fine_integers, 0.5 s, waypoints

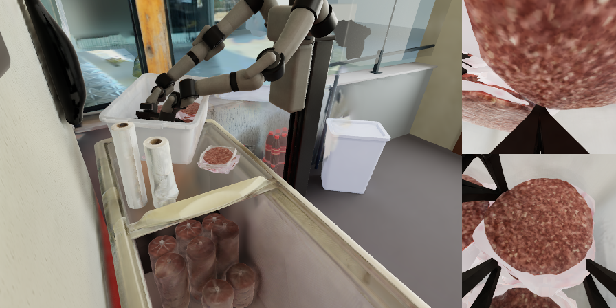R 655 -72 55, 33 62 -71, 92 -37 10, 89. L 639 27 59, 42 2 -91, -36 92 -15, 0. Base. Camera 801 937 538, -40 -77 -51, -89 46 0
65464,-7244,5543,-21402,-15193,-9650,8876,63870,2690,5850,-5407,26623,-948,0,0,0,0

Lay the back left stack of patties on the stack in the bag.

65494,-6060,5958,-21327,-15286,-9696,8858,63911,1274,6268,-5391,26642,-1162,0,0,0,31
